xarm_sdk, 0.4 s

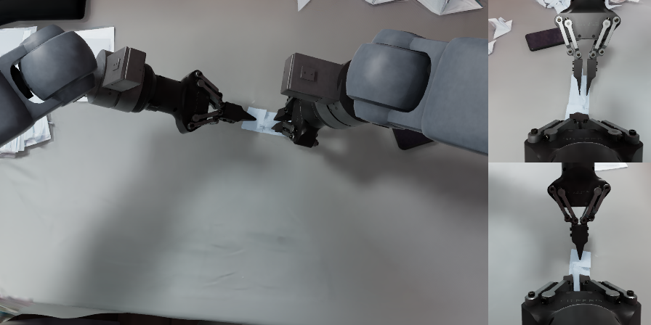R 404 -20 21, 6 58 -81, 100 -10 0, 9. L 417 22 12, -4 -71 -70, -100 6 -1, 0. Camera 172 -190 852, 20 25 -95, 7 -97 -24
right.set_servo_cartesian([404.2, -19.5, 21.2, 179.8, -35.5, 84.5])
right.set_gripper_position(73)
left.set_servo_cartesian([417.1, 22.4, 11.8, -179.6, -45.5, -93.9])
left.set_gripper_position(0)

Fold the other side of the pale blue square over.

right.set_servo_cartesian([403.1, -19.8, 21.7, 180.3, -35.0, 84.2])
right.set_gripper_position(156)
left.set_servo_cartesian([417.1, 23.4, 9.6, -179.6, -45.2, -93.7])
